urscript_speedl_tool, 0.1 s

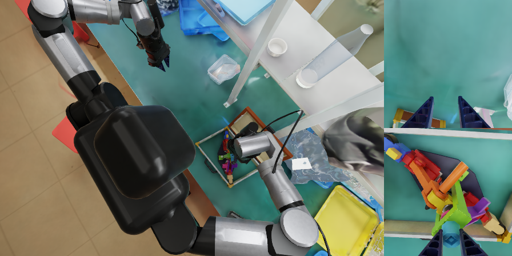R 199 885 74, 0 100 2, 68 1 -73, 20. L -134 805 495, 14 99 -10, 58 0 82, 28. Camera 1044, 0 97 23, 100 0 0

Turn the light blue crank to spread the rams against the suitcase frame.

speedl(in_tool([0.004, -0.002, -0.001, 0.02, 0.00, -1.92]), a=5) # right
rq_move(255) # right
speedl(in_tool([0.000, 0.000, 0.000, 0.00, 0.00, 0.00]), a=5) # left
rq_move(183) # left
